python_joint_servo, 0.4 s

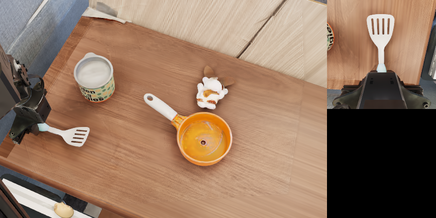R joints 47 14 40 2 35 128, 179 185 24, 0 0 -100, -99 -12 0, 18. Camera 11 -125 633, 41 19 -89, 42 -91 0
arm.servo_j([0.815, 0.240, 0.691, 0.040, 0.604, 2.230])
arm.gripper.move(0.018)

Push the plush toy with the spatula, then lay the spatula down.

arm.servo_j([0.666, 0.037, 0.690, 0.038, 0.806, 1.824])
arm.gripper.move(0.000)
